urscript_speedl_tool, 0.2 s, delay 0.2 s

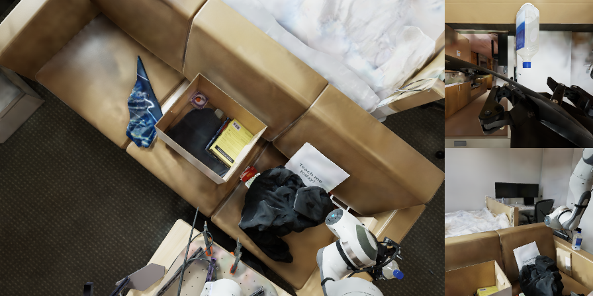R 616 1051 -354, 74 32 -59, 62 -1 78, 85. Camera 1505, 0 100 7, 100 0 0

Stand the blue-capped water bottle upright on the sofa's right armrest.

halt
